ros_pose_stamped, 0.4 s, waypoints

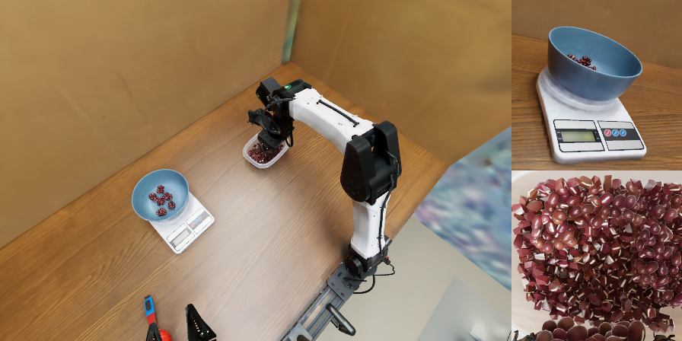R 433 -314 116, 17 6 -98, 12 -99 -4, 39. L 232 177 181, 93 -36 -9, -31 -88 35, 89. Camera 152 25 766, 33 -33 -88, -68 -73 1
right_pose: {position: {x: 0.4329, y: -0.3139, z: 0.1159}, orientation: {x: -0.994, y: -0.058, z: -0.085, w: 0.024}}
right_gripper: {position: 0.0393}
left_pose: {position: {x: 0.2319, y: 0.1773, z: 0.1811}, orientation: {x: 0.737, y: -0.004, z: 0.630, w: 0.242}}
left_gripper: {position: 0.0892}

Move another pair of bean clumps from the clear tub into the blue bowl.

right_pose: {position: {x: 0.4298, y: -0.3173, z: 0.1281}, orientation: {x: -0.993, y: -0.066, z: -0.094, w: 0.011}}
right_gripper: {position: 0.0362}
left_pose: {position: {x: 0.2319, y: 0.1772, z: 0.1813}, orientation: {x: 0.737, y: -0.004, z: 0.631, w: 0.242}}
